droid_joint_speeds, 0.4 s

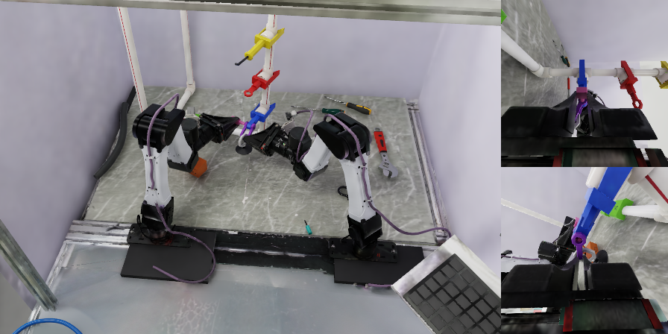R joints 40 116 41 75 -17 64, 324 66 137, 55 83 3, 38 -22 -90, 10. L joints -13 105 26 79 20 -89, 383 119 156, 84 -55 1, -2 0 100, 19. Camera -740 -45 1165, 67 7 -74, 9 -100 -1

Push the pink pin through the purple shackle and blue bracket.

[-0.01, 0.00, 0.00, 0.00, -0.01, 0.00, 1.00, 0.00, 0.00, 0.00, 0.00, -0.02, 0.00, 1.00]
